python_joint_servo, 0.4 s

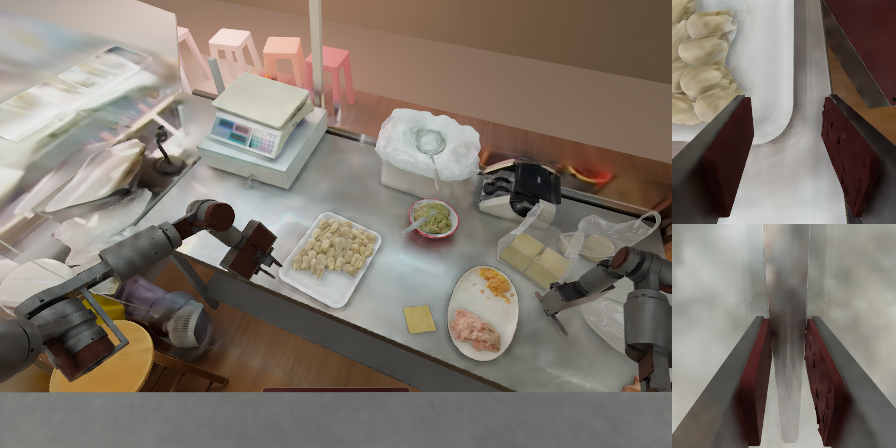R joints 115 -65 -70 -51 12 84 -46, 415 -639 46, 0 0 -100, 26 -97 0, 15. L joints -118 -82 140 -61 -53 63 93, 525 187 95, -4 -46 -89, -85 48 -21, 33. Torso joints 252. Base. Camera 62 1 960, 59 0 -81, 0 -100 0
right.servo_j([2.006, -1.136, -1.221, -0.893, 0.216, 1.464, -0.794])
right.gripper.move(0.015)
left.servo_j([-2.067, -1.427, 2.444, -1.066, -0.928, 1.099, 1.629])
left.gripper.move(0.033)
torso.move(0.252)
base.move(0.000, 0.000, 0.000)

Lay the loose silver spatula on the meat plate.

right.servo_j([2.000, -1.162, -1.238, -1.047, 0.212, 1.594, -0.746])
right.gripper.move(0.008)
left.gripper.move(0.034)
